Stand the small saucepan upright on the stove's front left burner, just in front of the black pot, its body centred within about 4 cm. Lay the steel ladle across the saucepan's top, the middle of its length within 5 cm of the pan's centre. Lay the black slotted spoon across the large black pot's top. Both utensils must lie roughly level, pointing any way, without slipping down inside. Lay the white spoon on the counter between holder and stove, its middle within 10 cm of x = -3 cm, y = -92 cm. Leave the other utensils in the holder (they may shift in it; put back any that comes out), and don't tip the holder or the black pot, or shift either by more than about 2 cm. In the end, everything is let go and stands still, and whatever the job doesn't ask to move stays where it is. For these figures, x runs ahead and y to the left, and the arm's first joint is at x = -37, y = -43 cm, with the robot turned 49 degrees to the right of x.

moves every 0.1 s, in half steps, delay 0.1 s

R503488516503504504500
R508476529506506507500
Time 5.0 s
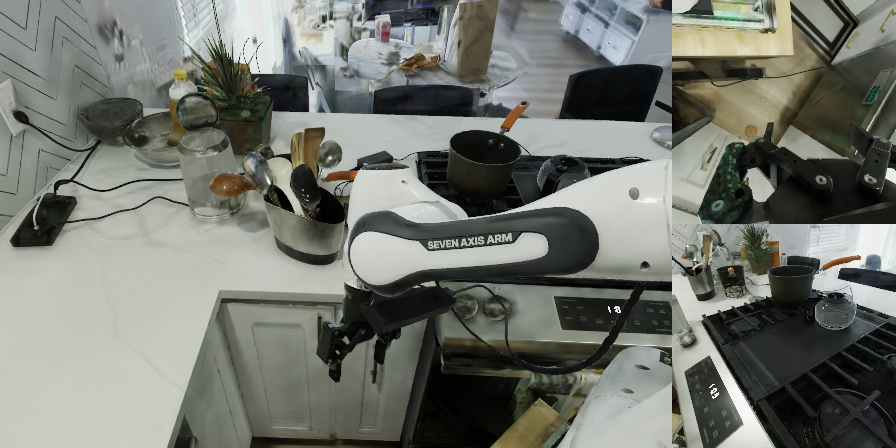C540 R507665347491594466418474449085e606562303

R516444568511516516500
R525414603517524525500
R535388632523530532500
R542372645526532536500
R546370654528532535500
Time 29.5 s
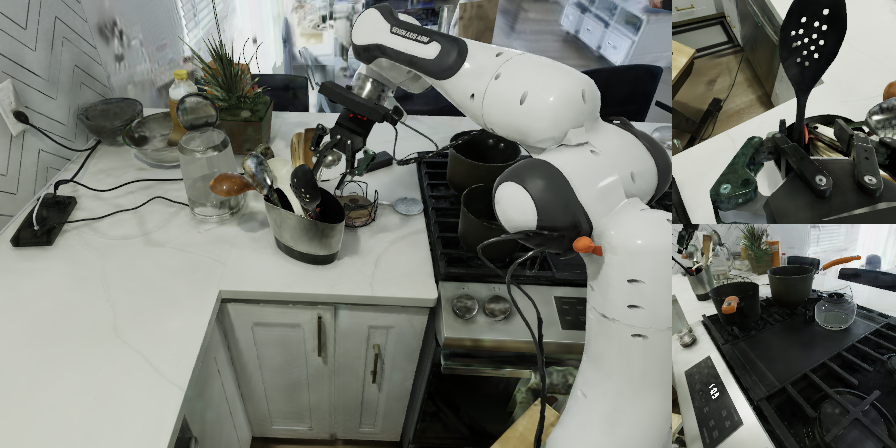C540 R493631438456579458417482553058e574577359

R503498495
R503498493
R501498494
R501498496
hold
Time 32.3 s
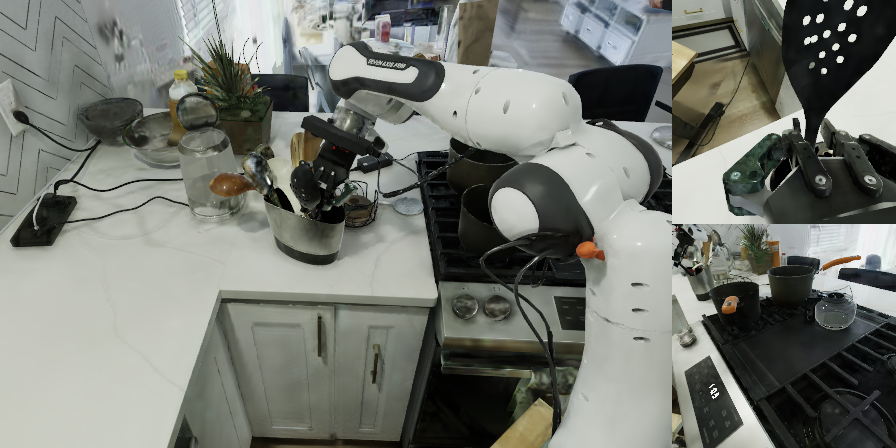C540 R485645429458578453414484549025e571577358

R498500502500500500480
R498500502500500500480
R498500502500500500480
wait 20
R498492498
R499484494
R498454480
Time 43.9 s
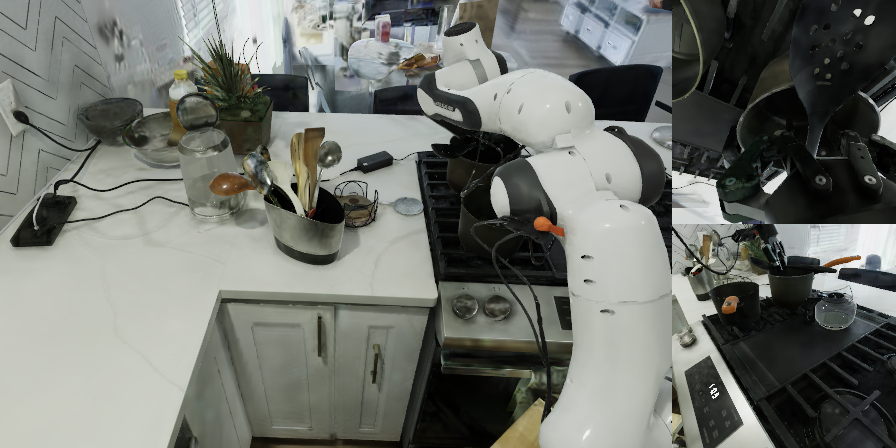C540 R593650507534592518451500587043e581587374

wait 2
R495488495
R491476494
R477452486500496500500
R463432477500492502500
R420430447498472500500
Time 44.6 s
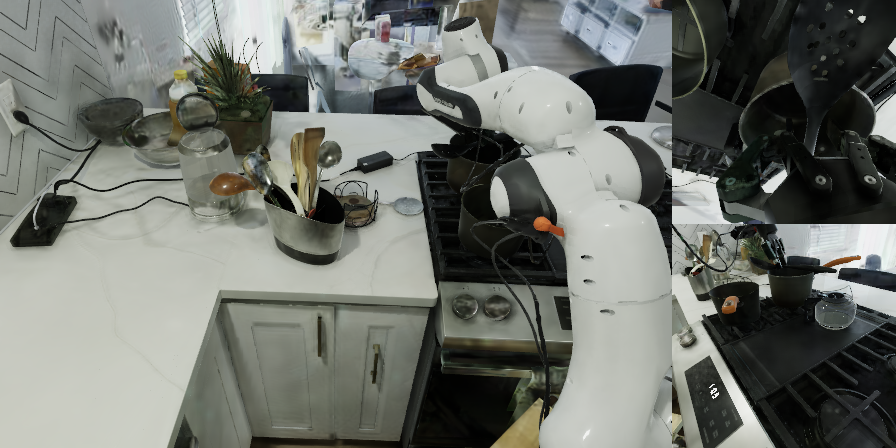C540 R592646507534592519451500587043e581586373

R385432417496452501500
R356444387496434501500
R344456365496422499500
R342466355498416500500
R345474350498414500500
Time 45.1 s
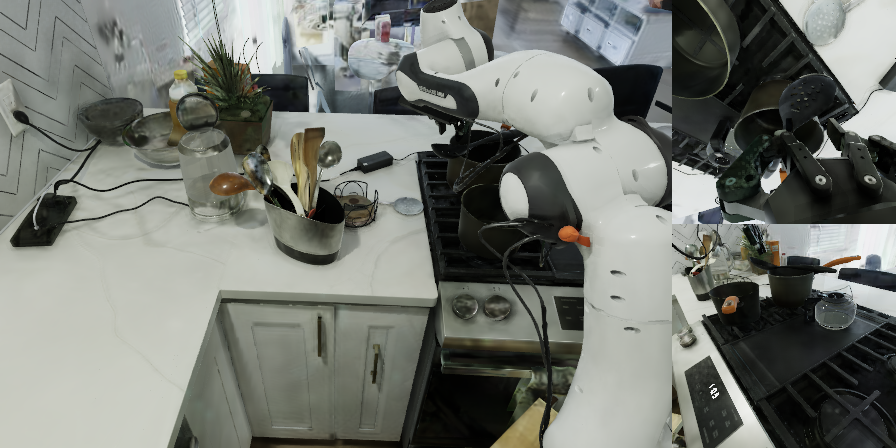C540 R569634496526593526427501568043e579577362

R348478347500412500500
R351478351500412498500
R351478353502412498500
R350478355502412500500
R349478360502412500495
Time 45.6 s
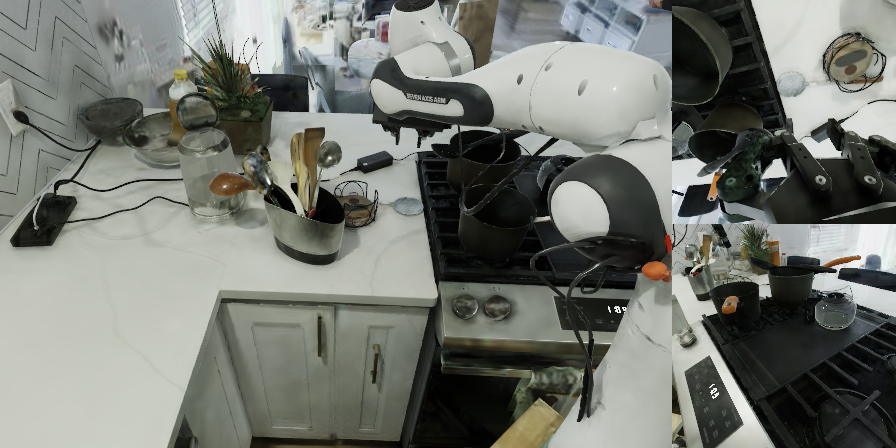C540 R539627474510594533403503523043e582566343

R347478360500412502495
R348480368501416504495
R352484377501420504500
R359496398501428504500
R364506416503436504500
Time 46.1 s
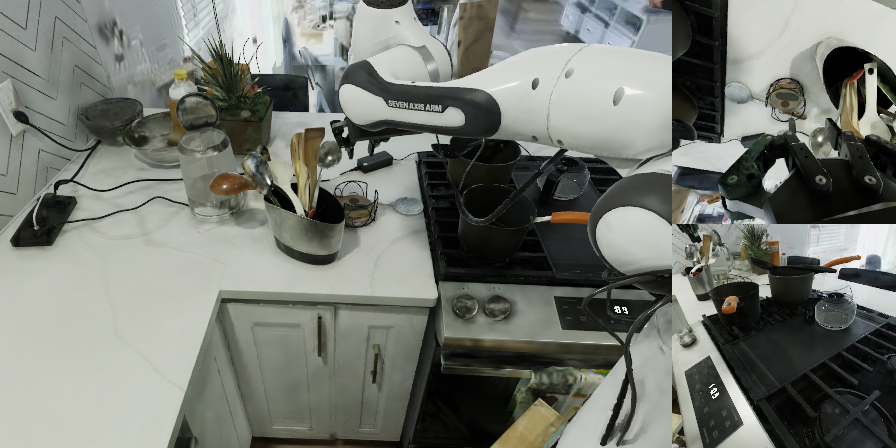C540 R509622452493594533404503472038e584563333

R367528450503450504500
R369544478502460502500
R374564512502474502500
R377574537503484504500
R399566543503490504500
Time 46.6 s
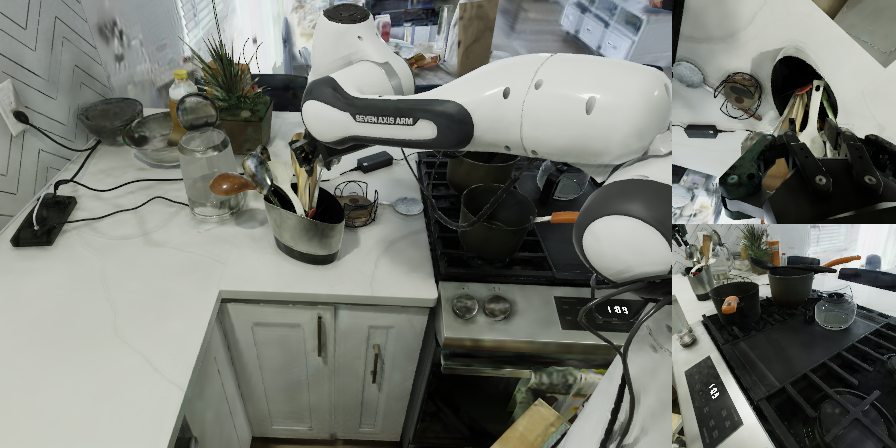C540 R487627444485594529414503448037e578565335

R419550541503494504500
R444526526503496504500
R462504514503496504500
R474494503503496504500
R481490496503496504500
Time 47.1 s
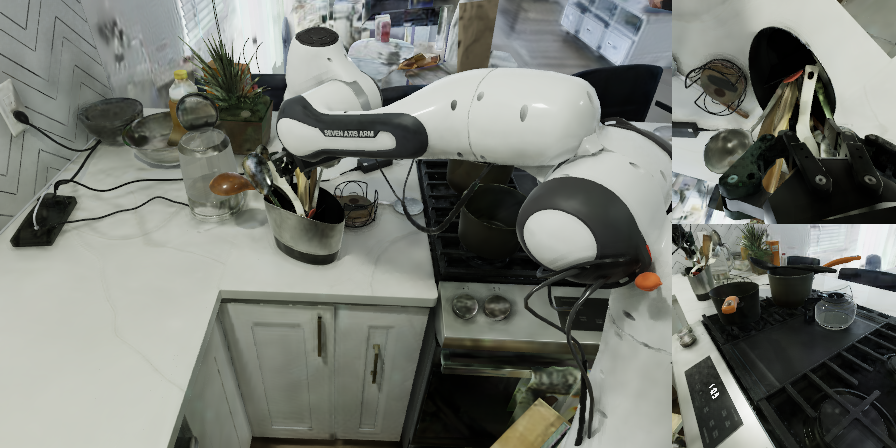C540 R477636450485595529415502447037e570570344

R484494493
R486498491
R488500490
R491500494
R496500499
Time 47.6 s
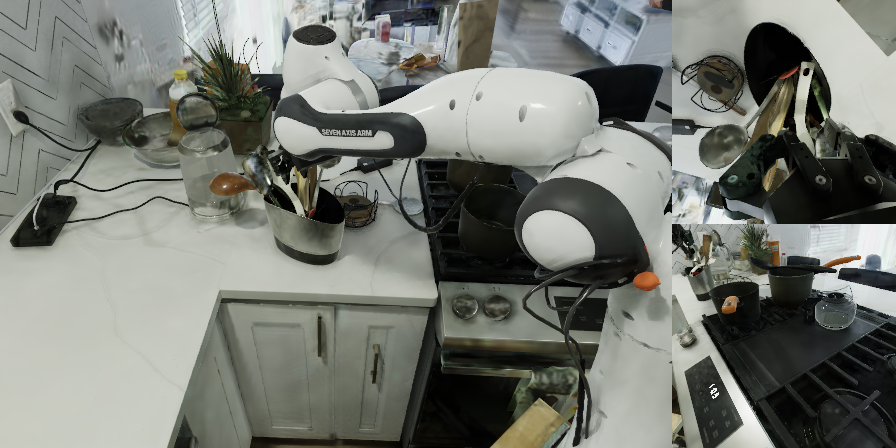C540 R475635450484594529416502446037e570570344

hold
hold
hold
R502504500
R504504499
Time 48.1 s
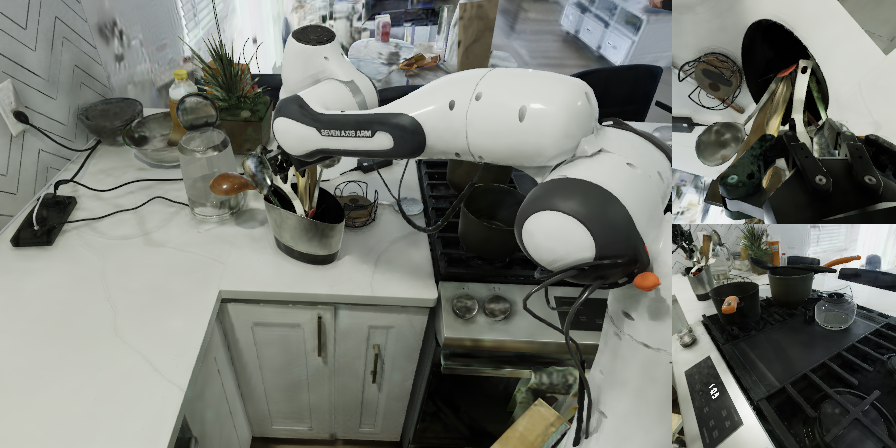C540 R475635450483594530416502445037e570570344

R504504499
R504502499
hold
hold
R504498499
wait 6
R500508502
R499518506
R497542517
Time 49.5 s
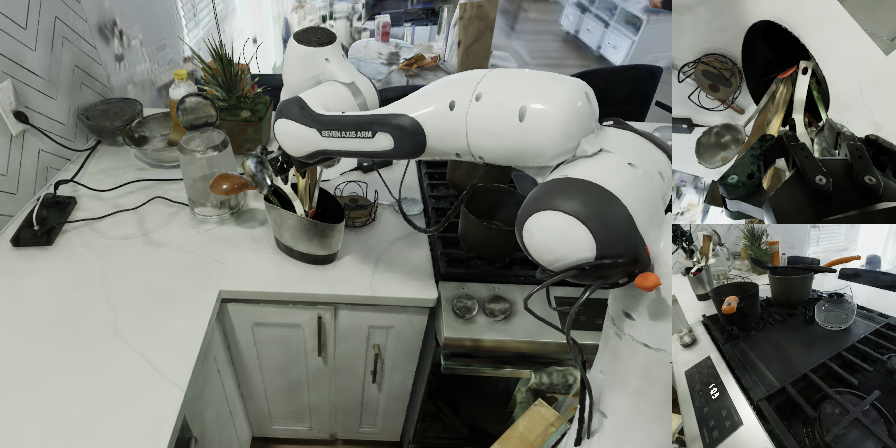C540 R475636450483594529416502445037e570570344

R495562526
R490570531
R484574532
R479568529
R479562527
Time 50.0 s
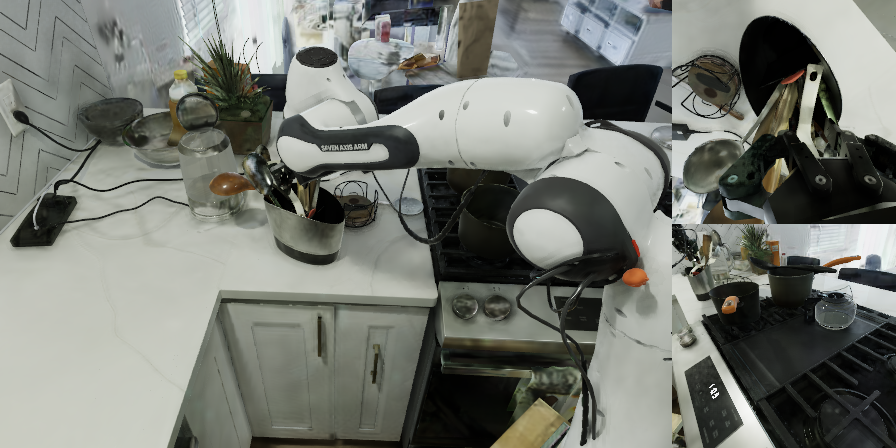C540 R475645453483594529416502445037e568572346

R480548522
R484538520
R487524515
R488514513
R490508510
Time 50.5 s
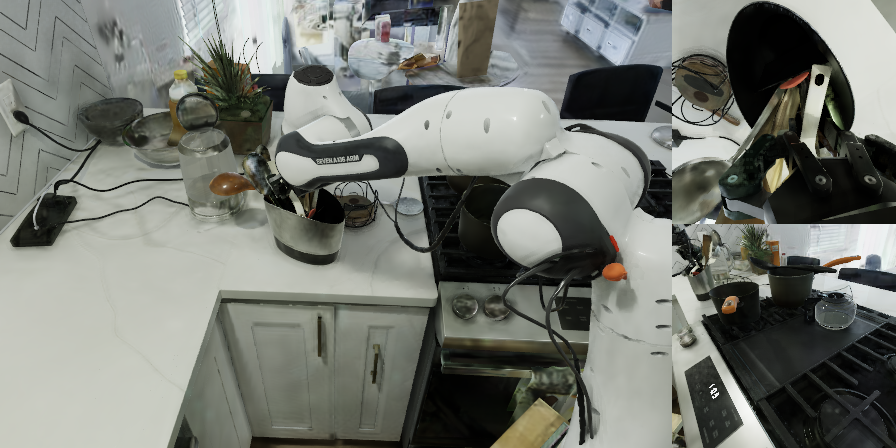C540 R474653455483594529416502445037e566574349

R490504510
R490506510
R492506510
R492504510502500500463
R492504510502500500463
R491500508500500500466
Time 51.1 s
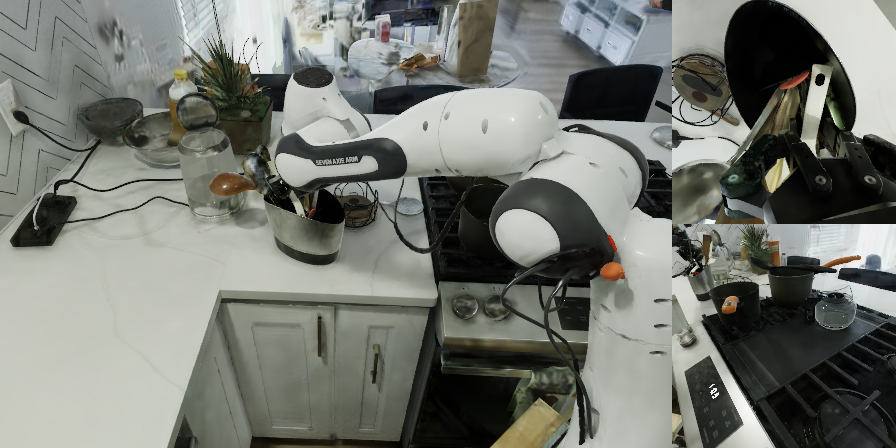C540 R473653455483594529416502445030e566574349

R495498507500500500475
R496498503500500500482
R498500500500500500482
R500502500500500498482
hold
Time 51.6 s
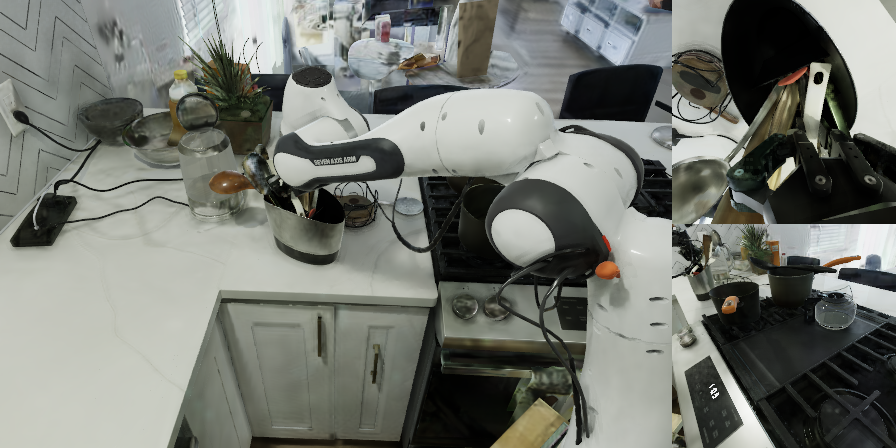C540 R472653456482594530416501445018e565575350

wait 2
R504502497
R504502497
R504502497
R504502497
R504500497
R504500497
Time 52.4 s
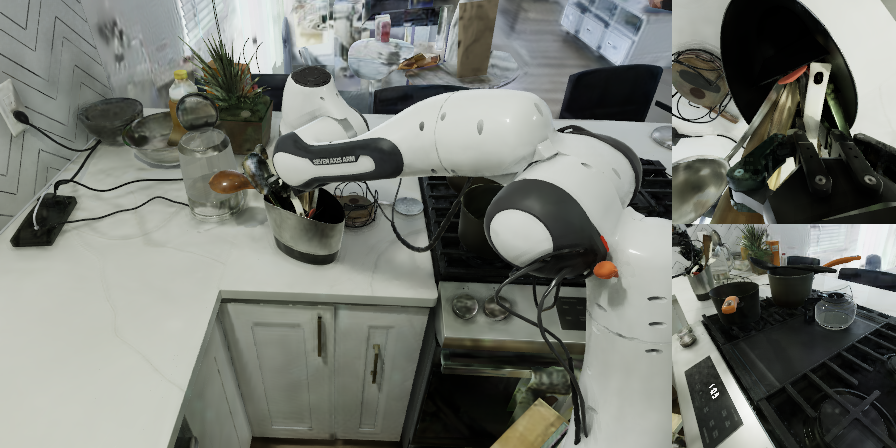C540 R472653457482594530416501445018e565575350

R502500498
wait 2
R502492498
R502482498
R502460498
R502438498
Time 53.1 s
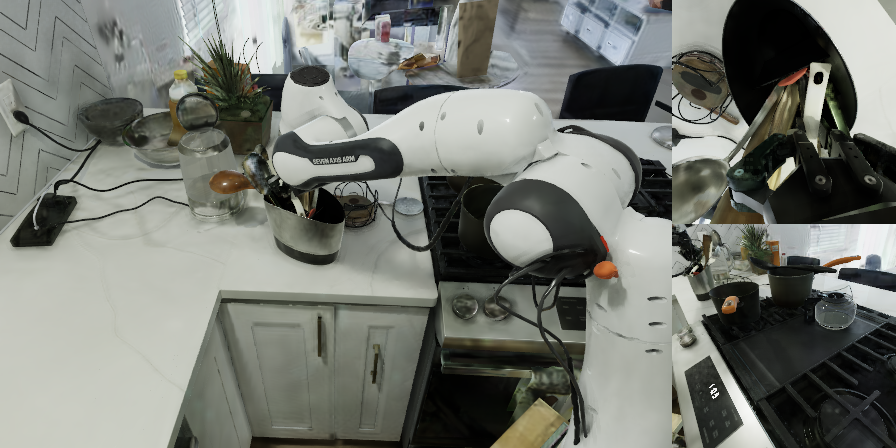C540 R473653456483594529416502445018e565575350

R503420493
R506408489
R516410460
R525414432
R539426400
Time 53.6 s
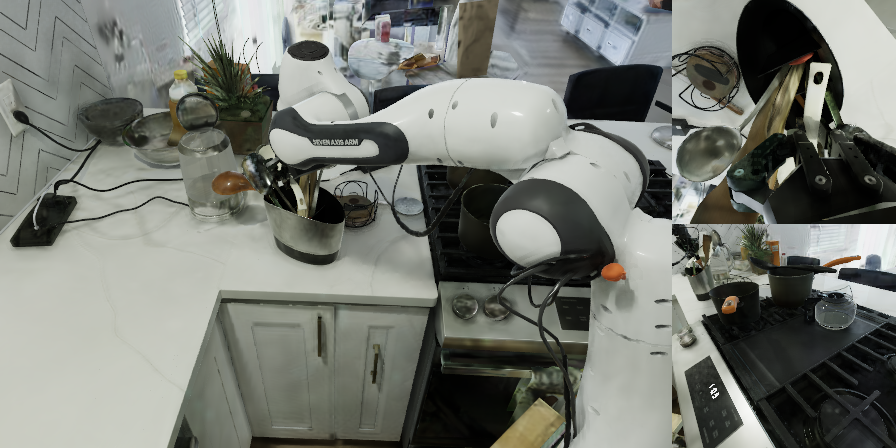C540 R473641455484594529416503445018e567573348

R550438375
R580458371498508498490
R604474372495514497490
R646496395492524491490
R676514415489532488490
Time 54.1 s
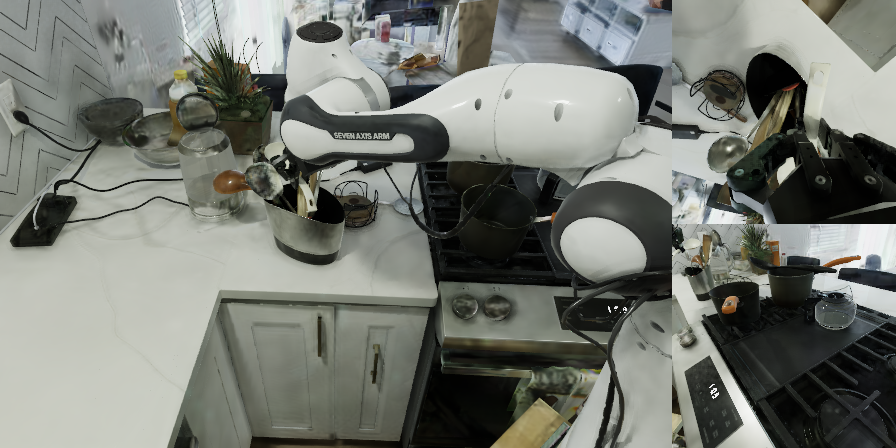C540 R481632439486595528416503446018e576566336

R695532435487538484490
R700544449487540484490
R678568463489538486490
R654586473491534487490
R615616485492528489490
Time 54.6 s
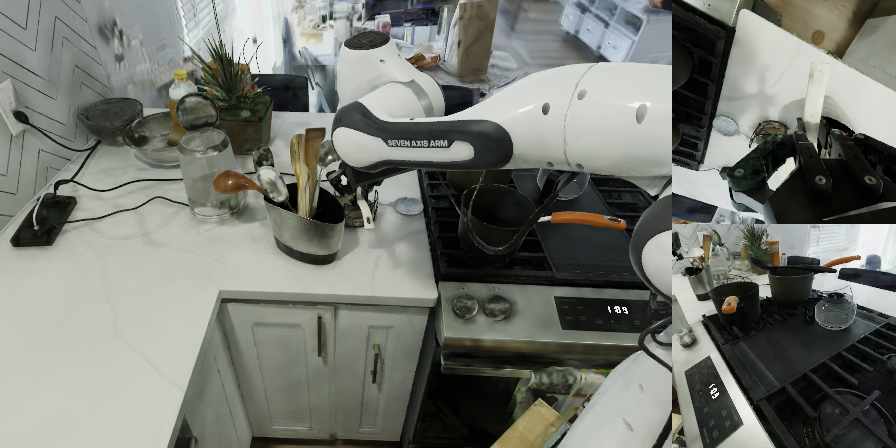C540 R513638431503598520407510464018e588562326

R585638497494524491490
R552662514497520495490
R529680531500518498490
R515678536502514500490
R509668535502512500490
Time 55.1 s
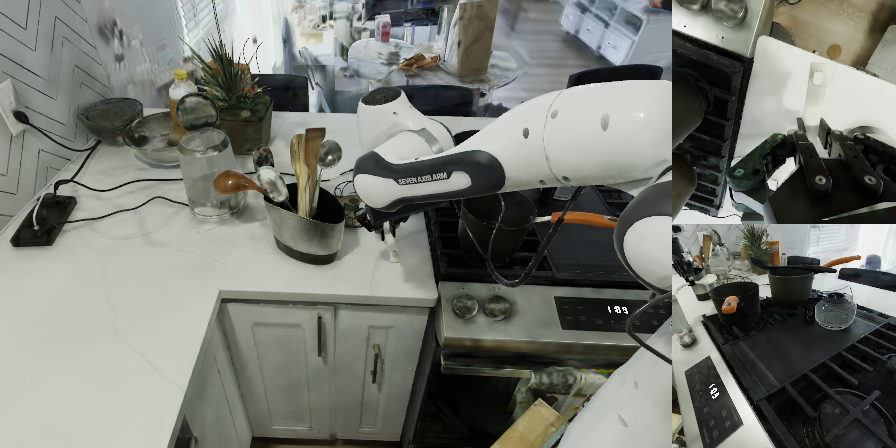C540 R528664432512598513405515475018e586562330

R503624526502510502490
R499586516505508503490
R498548509505506505490
R499524504507504507490
R500508502507504507490
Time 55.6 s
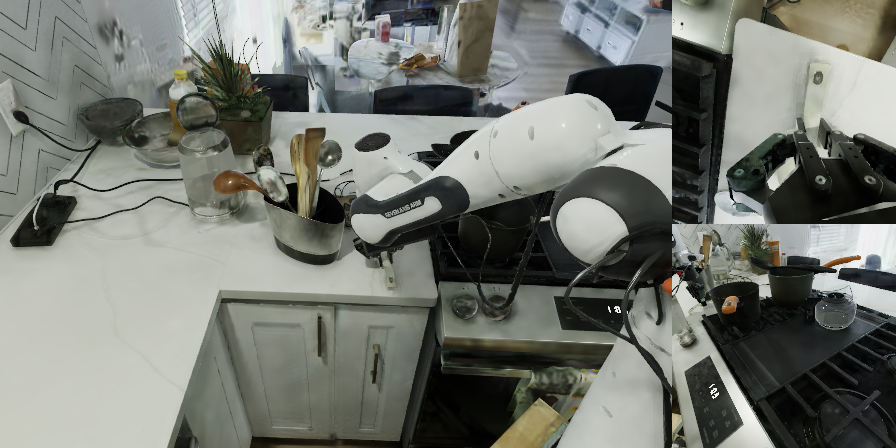C540 R529686435515598511404517477018e579566340

R502502502507504507490
R502500500505506505518
R502500500505506505518
R502500500505506505518
R502500500505504505511
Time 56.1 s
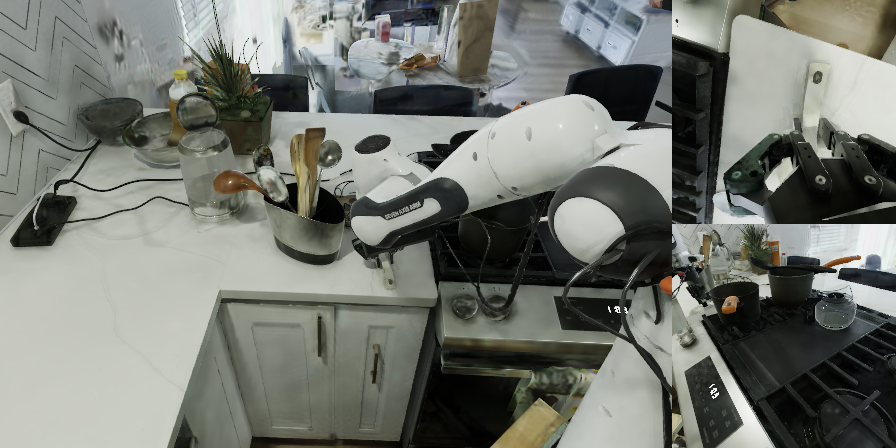C540 R528687436515598512404517477030e579566340

R504500497505504505500
R505500495
R503498493
R503494493
R501494496
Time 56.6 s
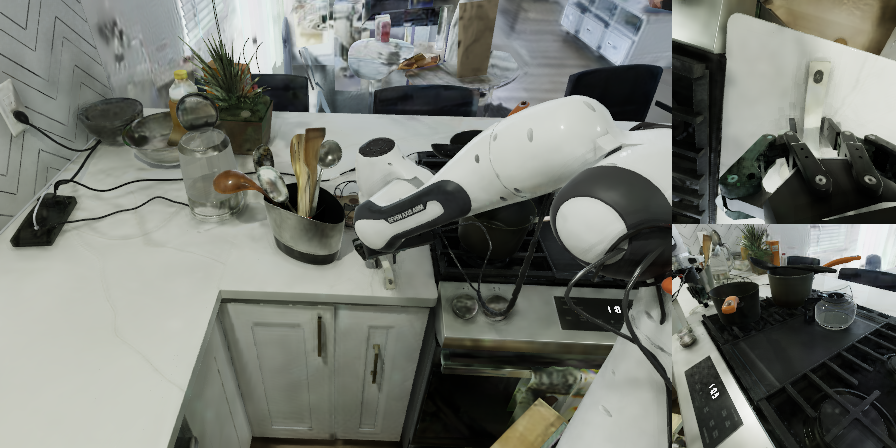C540 R529687436513598514403515480036e579566340

R500494498
R498498498
hold
hold
hold
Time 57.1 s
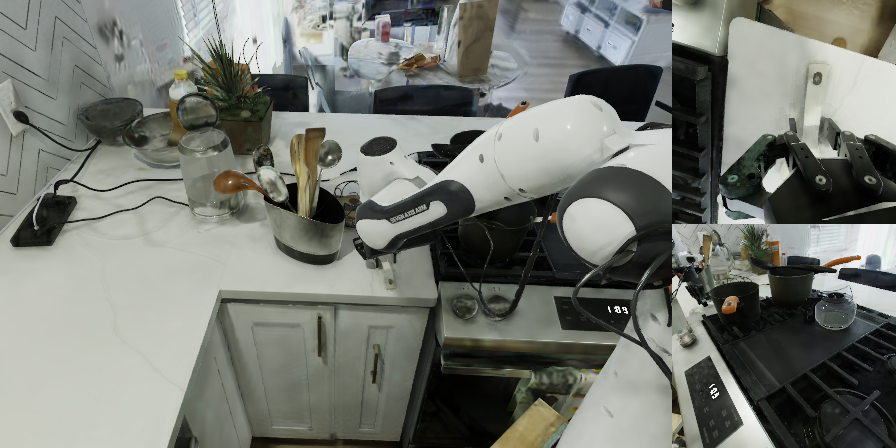C540 R529686435512598514403515480036e580566339

hold
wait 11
R498486502
R498472502
R499434504
R500400502502502502500
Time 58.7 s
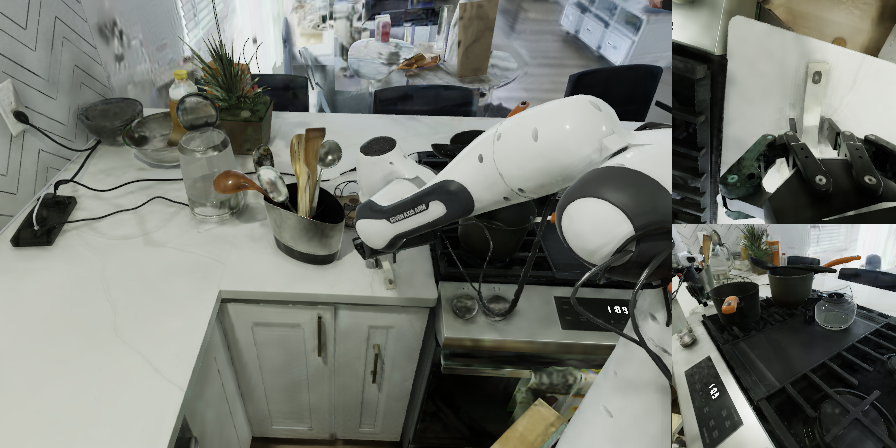C540 R528686436512598514403515480036e580565338

R495352503514508509500
R491316504524514519500
R489296504534520528500
R491290504539522531500
R482308512541524532500
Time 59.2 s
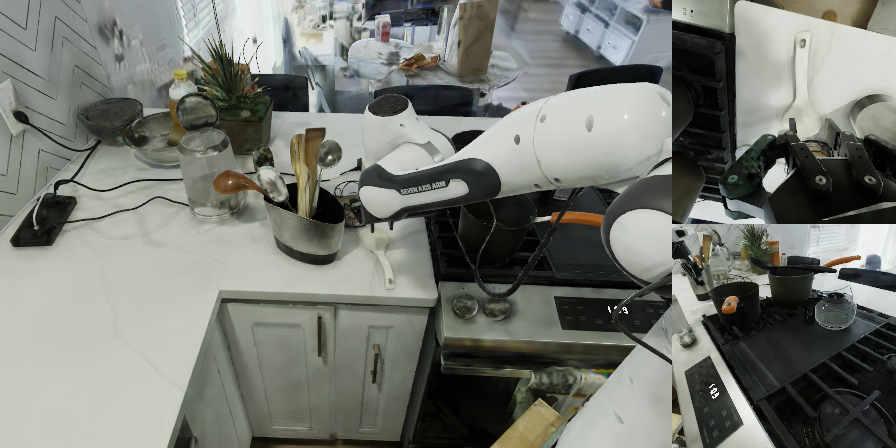C540 R525659441504596527401508488036e587562330

R470328523541524532500
R439362549544524536506
R412384577546526537506
R395420597542524534510
R388448611537522531505
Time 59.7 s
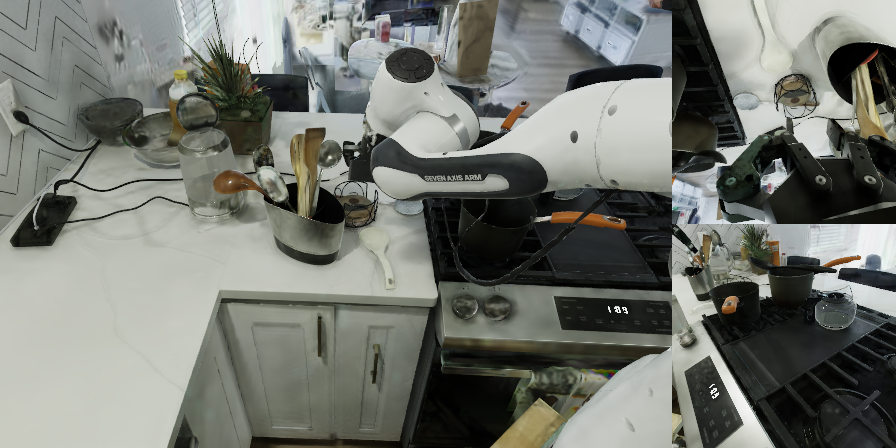C540 R515628449491583555401487503043e593561320

R414486597523514522500
R441512581513508514500
R469516555506504507500
R484504534
R491492518
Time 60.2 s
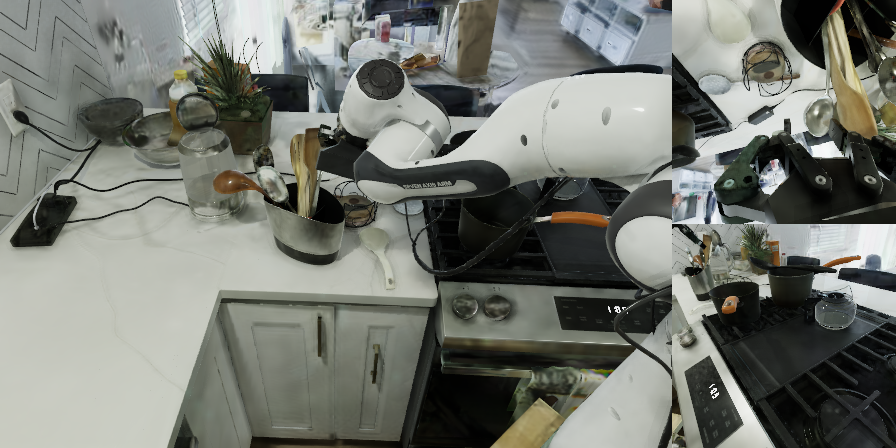C540 R504627462488575565403476509048e586562329

R494486509
R495488505
R495492505
R497494505
R499496504
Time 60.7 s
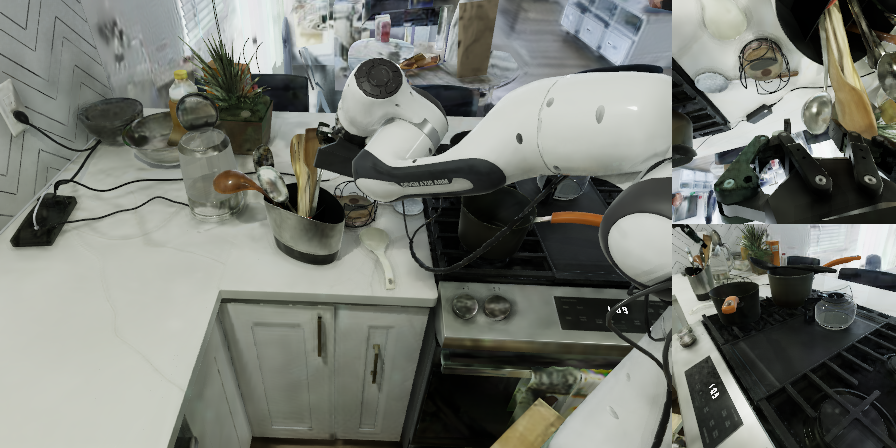C540 R503626463487574566404475509048e585563330

hold
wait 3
R497506505498500498500
R494510511
R491524524497504496500
R489534535495506495500
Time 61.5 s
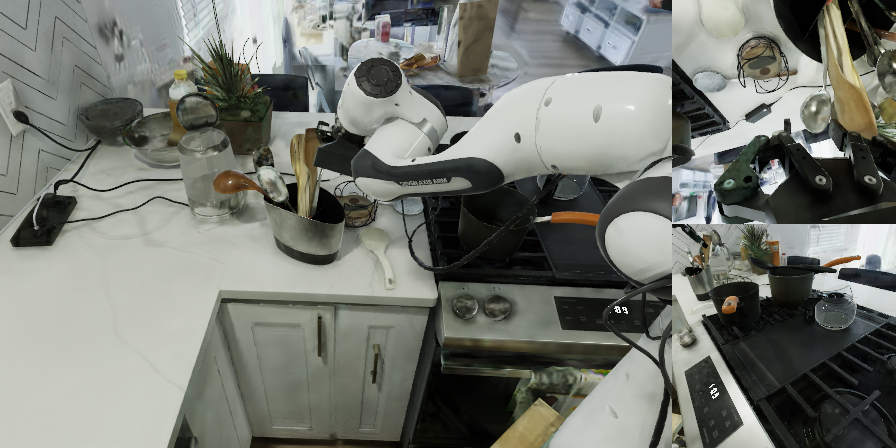C540 R502627464487574566404475509048e584563332

R488542543495506495500
R491546545497506495500
R494544542497504496500
R495540538
R498528529
